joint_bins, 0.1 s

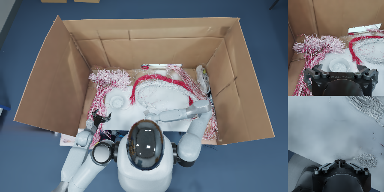R joints 3 61 -82 113 133 -17 68, 231 -36 10, 1 0 -100, 42 -91 0, 4. L joints 133 -52 -71 -137 -45 17 9, 305 319 229, 79 -22 -56, -28 -96 -1, 101. Camera -17 3 1393, 36 1 -93, 3 -100 0

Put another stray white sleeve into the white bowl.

129 128 129 129 131 128 130 3 128 128 128 128 128 128 128 255
